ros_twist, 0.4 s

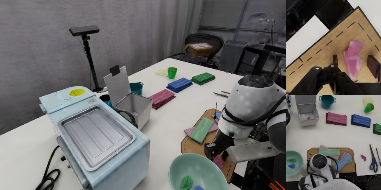R 339 151 14, 0 0 -100, 65 76 0, 55. Camera 347 580 523, 55 -63 -55, -76 -65 0

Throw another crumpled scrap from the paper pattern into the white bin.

twist: {linear: {x: -0.003, y: -0.001, z: -0.001}, angular: {x: 0.01, y: -0.01, z: 0.00}}
gripper: {position: 0.015}
